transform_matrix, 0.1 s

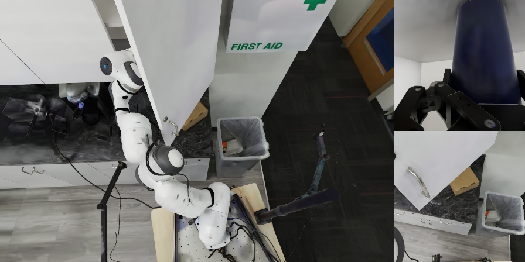R 819 111 560, 66 -53 -53, 63 77 0, 78. Camera -60 96 1356, 43 -11 -90, -25 -97 0
matrix: -0.411 0.634 0.655 0.819 0.342 0.774 -0.534 0.111 -0.845 0.005 -0.535 0.560; gripper: 0.078

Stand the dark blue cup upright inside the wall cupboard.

matrix: -0.422 0.633 0.649 0.818 0.346 0.774 -0.530 0.113 -0.838 0.001 -0.546 0.556; gripper: 0.037
